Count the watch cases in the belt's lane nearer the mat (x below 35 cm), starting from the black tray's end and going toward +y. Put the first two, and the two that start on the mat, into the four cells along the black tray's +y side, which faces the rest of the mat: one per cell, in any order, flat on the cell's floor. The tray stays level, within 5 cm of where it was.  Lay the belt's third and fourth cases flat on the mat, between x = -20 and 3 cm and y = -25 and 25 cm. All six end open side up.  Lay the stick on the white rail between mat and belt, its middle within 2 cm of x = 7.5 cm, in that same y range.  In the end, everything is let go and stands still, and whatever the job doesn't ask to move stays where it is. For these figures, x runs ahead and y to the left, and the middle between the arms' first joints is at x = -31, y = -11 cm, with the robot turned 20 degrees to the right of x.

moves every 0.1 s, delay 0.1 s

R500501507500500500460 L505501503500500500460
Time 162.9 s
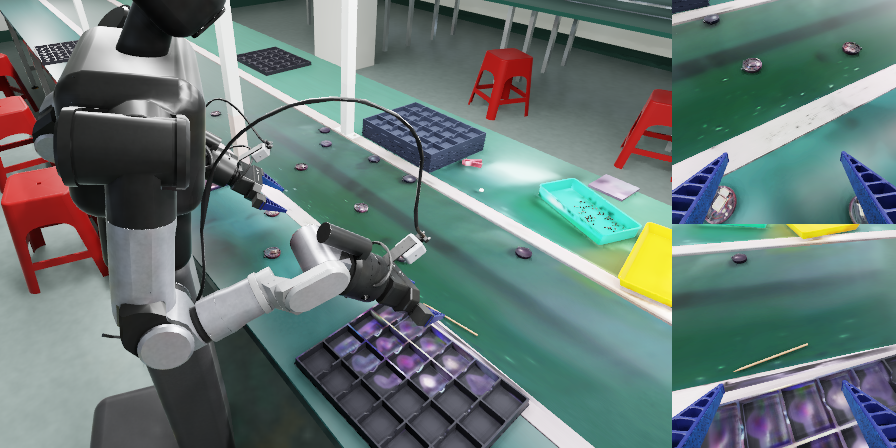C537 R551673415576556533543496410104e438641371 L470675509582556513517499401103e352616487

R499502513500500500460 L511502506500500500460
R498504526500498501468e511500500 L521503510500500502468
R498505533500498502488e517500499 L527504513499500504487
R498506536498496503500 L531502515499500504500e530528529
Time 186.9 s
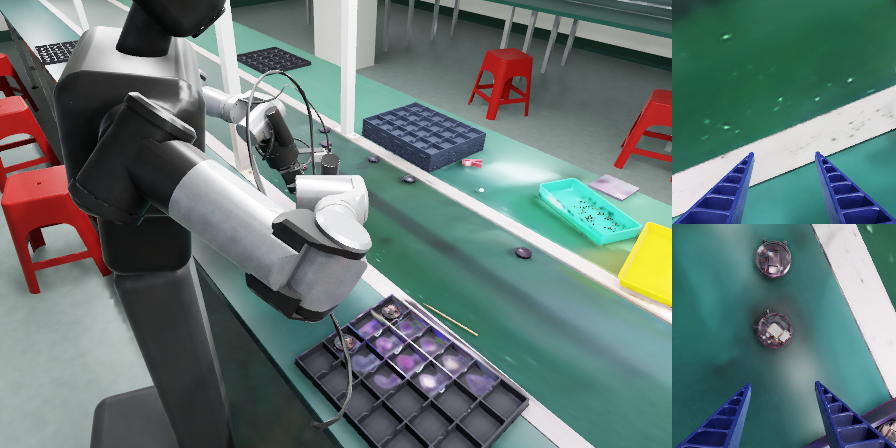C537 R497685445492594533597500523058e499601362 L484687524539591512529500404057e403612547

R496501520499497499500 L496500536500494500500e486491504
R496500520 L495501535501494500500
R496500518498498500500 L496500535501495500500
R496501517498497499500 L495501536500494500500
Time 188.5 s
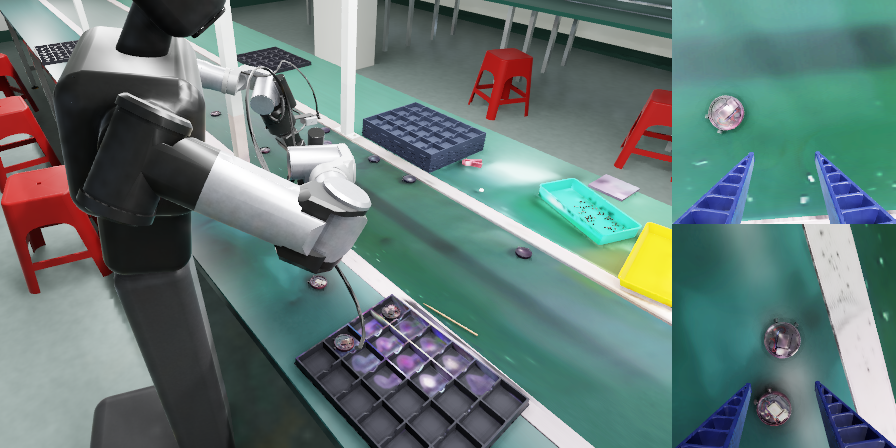C537 R490687468490596525593500536058e501606390 L476688579533591523556501417057e395599553

R498503510498496499500 L498502528500492500500
R499502507498497499500 L500502519499494499500
R499502506498498499500 L500503516500494499500
R499503505498498499500 L500503514500494499500
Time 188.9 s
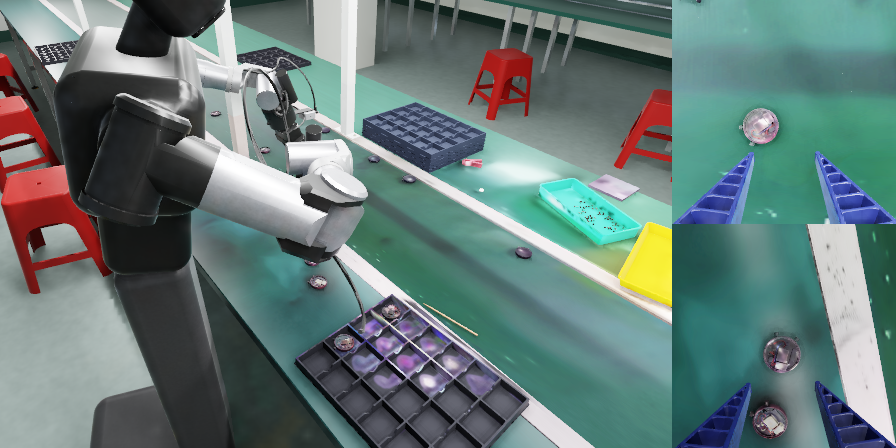C537 R489688472491597521591500541058e500606396 L475689590531591527565500424057e397600553

R499503505499497499500 L500503512500494500500
R500502504 L501503509500495500500
R500502503499498500500 L501503507500497500500
R500502503 L500503506500497500500
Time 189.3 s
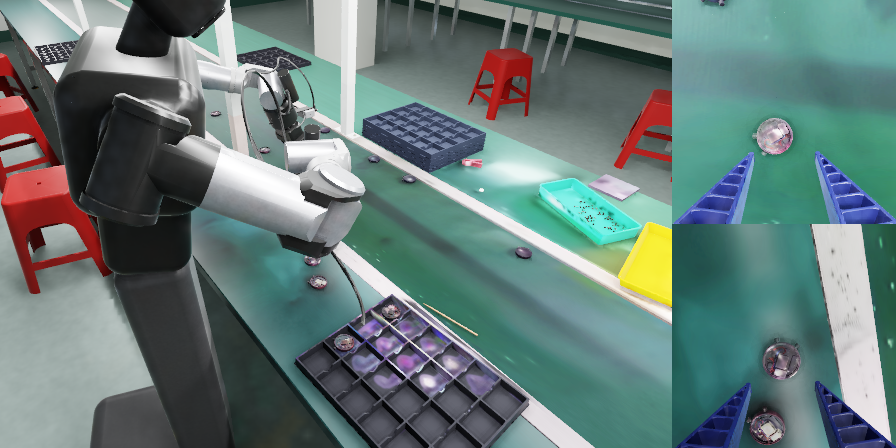C537 R489689473491598520590500543058e499606399 L475690594529591529570501428057e399601552

R500501503 L500502506500497499500
R500501503499499499500 L501502505499497499500
R499501503 L500503505499497500500
R499501502499498500500 L502502503
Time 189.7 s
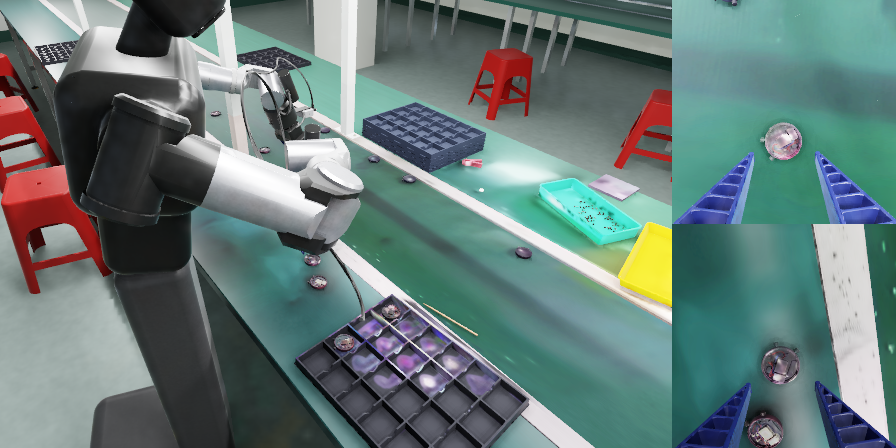C537 R488690474491598519589500545058e499606401 L474690597528591530573500432057e400602552

hold
hold
hold
hold
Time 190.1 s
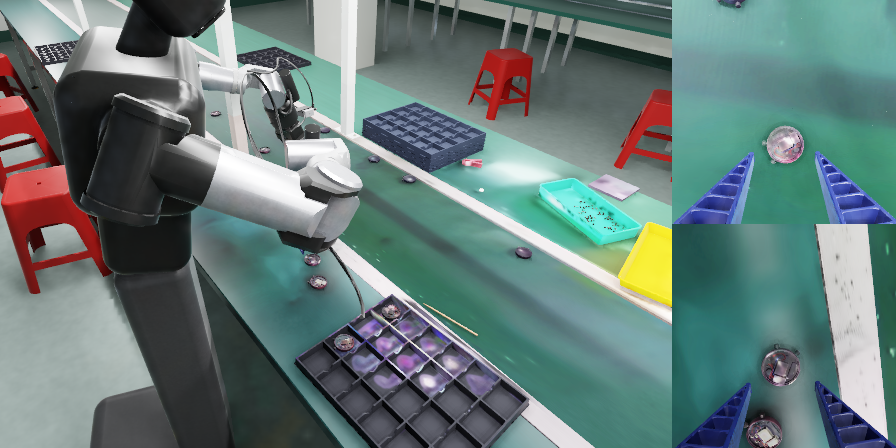C537 R489690474490598518589500546058e499606401 L474691597528591530573500432057e401602552

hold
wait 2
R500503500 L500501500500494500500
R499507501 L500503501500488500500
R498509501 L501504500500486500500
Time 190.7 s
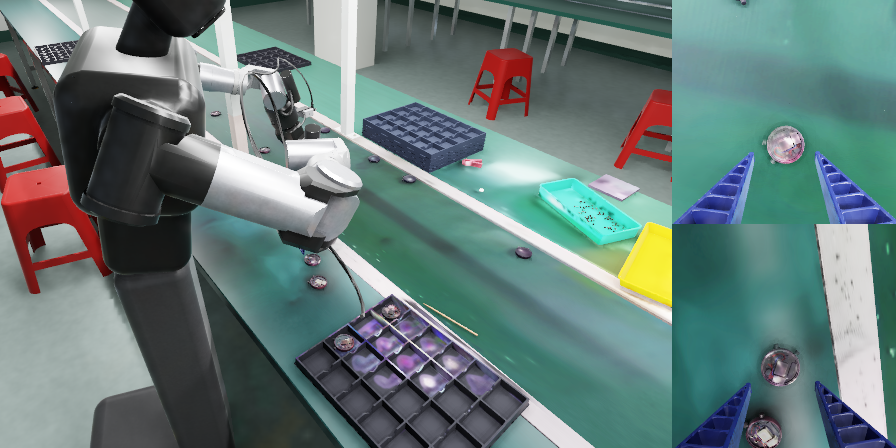C537 R489691475490598518589500546058e498606402 L474691597525591532579500439057e402604552

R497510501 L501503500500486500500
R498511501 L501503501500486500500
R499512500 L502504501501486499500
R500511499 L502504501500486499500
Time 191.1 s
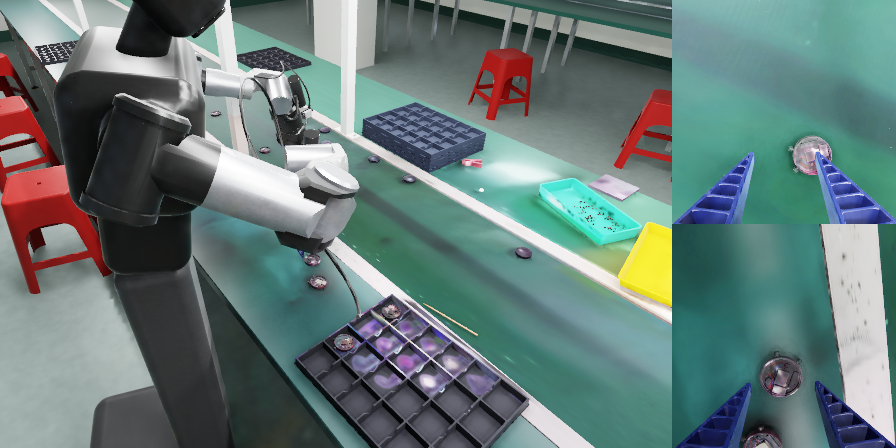C537 R488694475490598518589500546058e497608403 L474693597518591536589500455057e405606550

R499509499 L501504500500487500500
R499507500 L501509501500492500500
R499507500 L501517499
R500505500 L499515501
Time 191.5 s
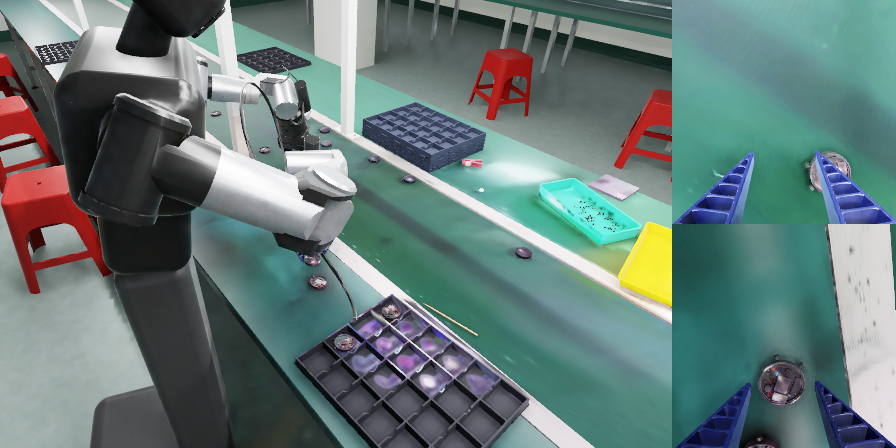C537 R488698475490598518589500546058e496609403 L475697597513591538595500468057e409610548

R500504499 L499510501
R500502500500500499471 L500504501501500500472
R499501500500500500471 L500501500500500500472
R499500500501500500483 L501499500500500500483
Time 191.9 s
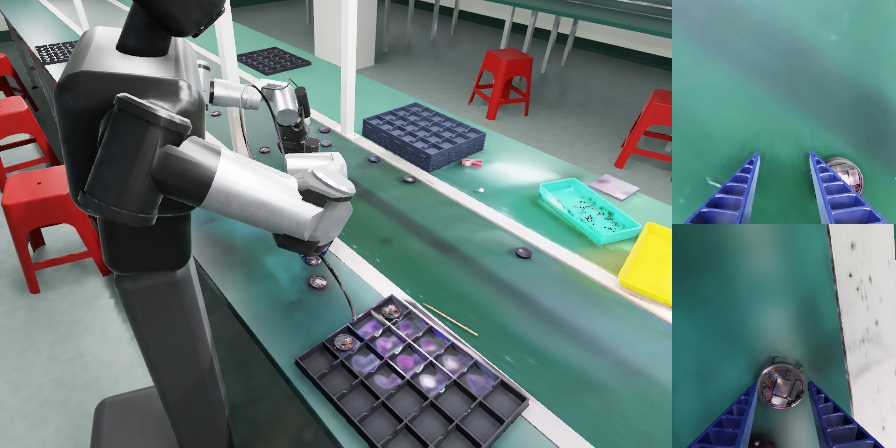C537 R488699475491598518589500546042e496610403 L474700597513591539595500468032e410611547

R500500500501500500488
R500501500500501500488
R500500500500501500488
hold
